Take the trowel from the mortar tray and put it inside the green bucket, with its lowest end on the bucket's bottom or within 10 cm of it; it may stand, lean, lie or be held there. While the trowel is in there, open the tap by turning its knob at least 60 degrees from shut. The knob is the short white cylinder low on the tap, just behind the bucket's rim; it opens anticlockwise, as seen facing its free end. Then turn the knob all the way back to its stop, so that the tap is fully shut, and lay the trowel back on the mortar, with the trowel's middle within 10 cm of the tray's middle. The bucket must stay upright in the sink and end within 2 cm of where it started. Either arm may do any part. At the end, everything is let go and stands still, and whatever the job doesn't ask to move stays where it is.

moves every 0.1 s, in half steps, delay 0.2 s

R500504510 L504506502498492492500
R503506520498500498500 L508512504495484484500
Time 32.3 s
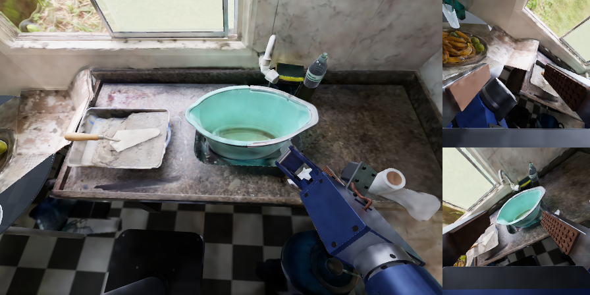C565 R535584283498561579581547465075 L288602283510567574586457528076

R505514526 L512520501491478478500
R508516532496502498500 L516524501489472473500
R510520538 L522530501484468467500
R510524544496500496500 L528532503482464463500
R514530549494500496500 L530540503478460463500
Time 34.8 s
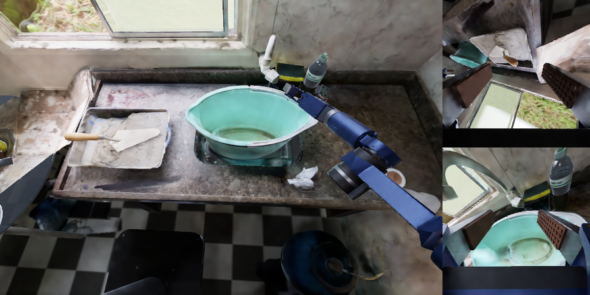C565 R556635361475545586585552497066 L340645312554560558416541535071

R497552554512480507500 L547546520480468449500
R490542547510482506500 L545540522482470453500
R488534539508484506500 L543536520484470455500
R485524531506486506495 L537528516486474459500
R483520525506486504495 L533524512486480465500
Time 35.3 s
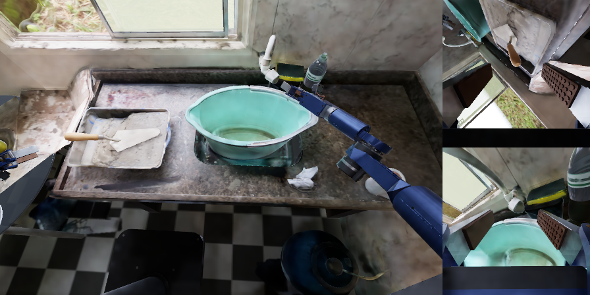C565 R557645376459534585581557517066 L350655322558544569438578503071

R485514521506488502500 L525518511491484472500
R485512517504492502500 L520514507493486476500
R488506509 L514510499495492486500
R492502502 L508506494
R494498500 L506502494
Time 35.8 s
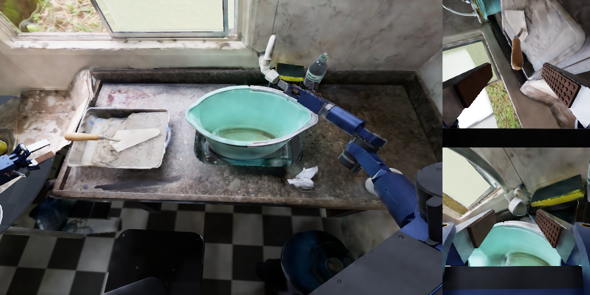C565 R555649380452530582578557525062 L355658325557535574458590489071

R494498500 L504502494
R494498500 L504502494
L504502496
L504500496
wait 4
L511508519
L522514539500502498500
L532514550502502498492
L535516556502502498492
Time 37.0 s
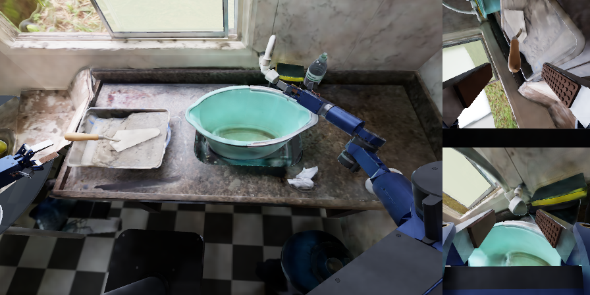C565 R555649380452530582578557525062 L356661328557536574459590488071

L536516548500502498487
L532516542502502500492
L528514531502500500489
L521510525500500500494
L513504511500500500460
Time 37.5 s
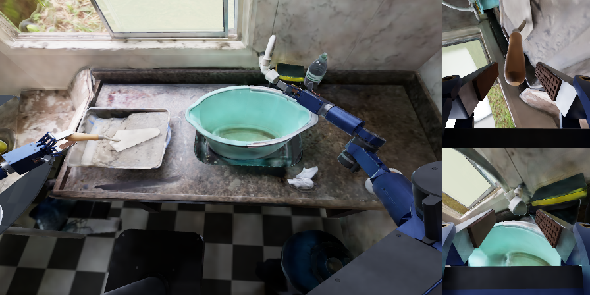C565 R555649380452530582578557525062 L364666340558534574460591490053

L504500504500500500460
L502500500500500500462
L500500500500500500471
L500500498500500500471
L500500500500500500471
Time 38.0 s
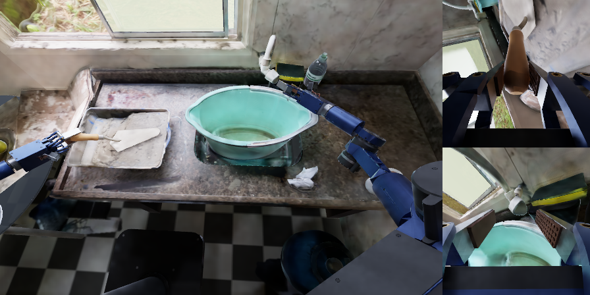C565 R555649380452530582578557525062 L366666342558534574460591490030

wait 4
L506482502502502500490
L514464503506502502490
L522448505508504502490
L532440504508504500490
L534442506508504500490
L536446506508504500490
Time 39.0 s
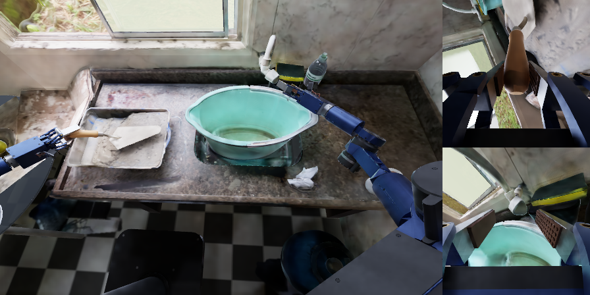C565 R555649380452530582578557525062 L370657343559532574458590496030

L520470505
L508490502
hold
hold
hold
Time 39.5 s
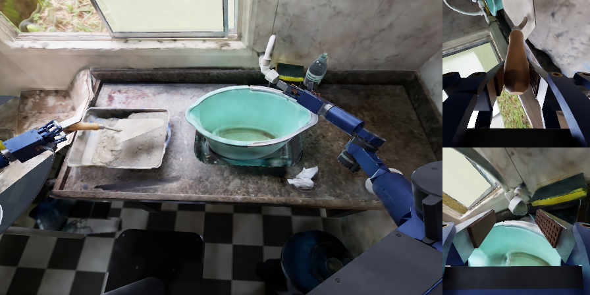C565 R555649380452530582578557525062 L374651345560529574457590499030

L524482505502502498490
L547462510506504498490
L571448513510506498490
L583444516512508497490
L597442519512508499490
L605444521512508501490
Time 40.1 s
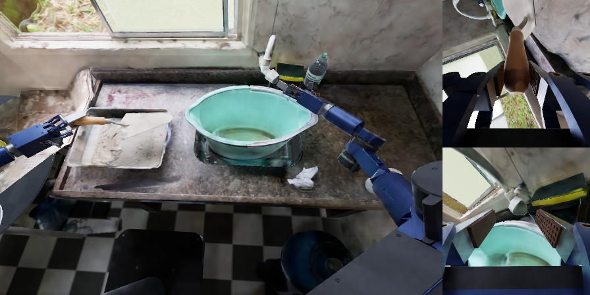C565 R555649380452530582578557525062 L388641347564523573459591507030

L613448521512510503490
L613454521512510507490
L617460518512508509490
L619466518512508509490
R498504506 L621470518513510511490
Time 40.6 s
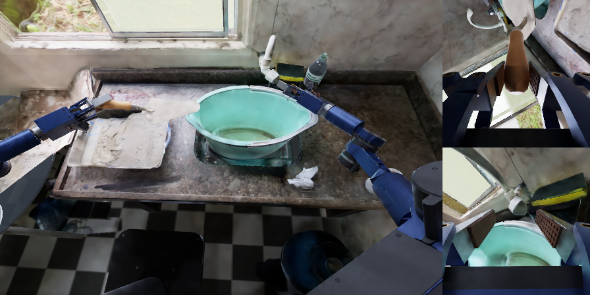C565 R555649380452530582578557525062 L416629353568519570454586521030

R495508514 L621476518513510515490
R491510518 L623484514513510517490
R489510521 L623490512513510519490
R489512525 L622506506513510523490
R487514527 L622520502515512527490
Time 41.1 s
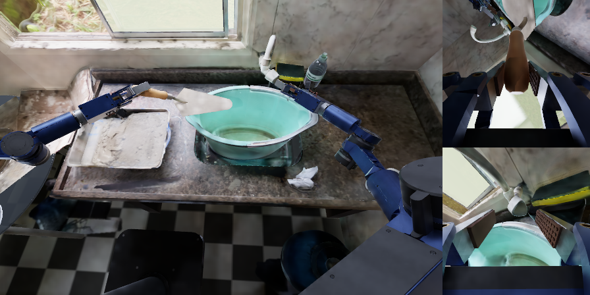C565 R553651384451530582578557525062 L447624359571522567444575535030

R485512525 L608544495516514531490
R485510523 L594560489514514535490
R487510523 L573568484512512531490
R487510521 L559566481511512525490
R489506517 L541562484511510523490
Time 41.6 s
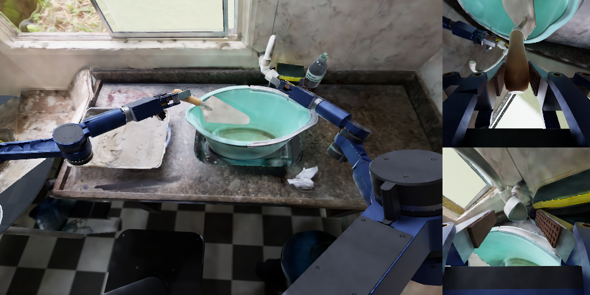C565 R550654390451530582578557525062 L473636359570534563430549552030

R489504515 L531554484509508520490
R491504512 L521542487507506514490
R492504510 L515532489504506510490
R496502506 L508518494502504506490
L502504498
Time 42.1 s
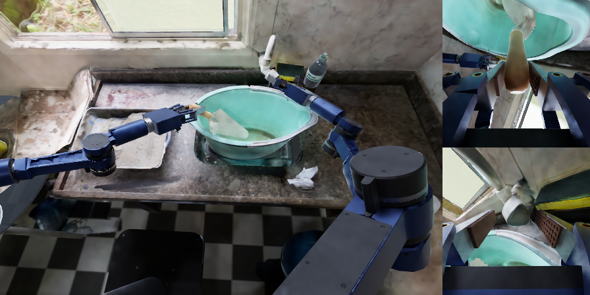C565 R548655394451530582578557525062 L480649356569541560427532561030

hold
hold
R502502500500500500485
R502504502498500500485
R500502502498500500478
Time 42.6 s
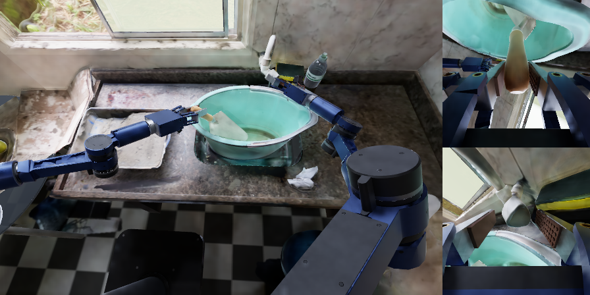C565 R548655394451530582578557525058 L481650356569541560427532561030

R500500502500500500489
R502500500500500500494
R502500500500500500494
R500500500500500500494
R500500500508496490490
